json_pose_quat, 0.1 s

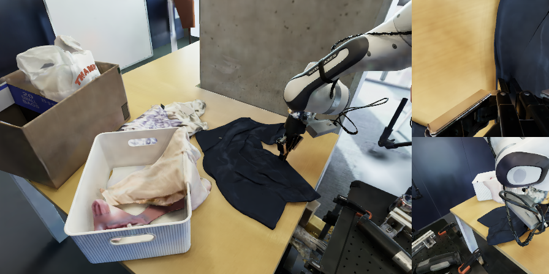R 580 -173 44, 5 26 -97, 21 94 26, 9. Camera 362 540 689, 49 -60 -63, -77 -63 0
{"arm": {"position": [0.580, -0.173, 0.044], "rotation": [0.012, 0.109, 0.985, 0.131], "gripper": 0.009}}

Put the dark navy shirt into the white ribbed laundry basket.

{"arm": {"position": [0.579, -0.168, 0.126], "rotation": [0.021, 0.122, 0.983, 0.136], "gripper": 0.000}}
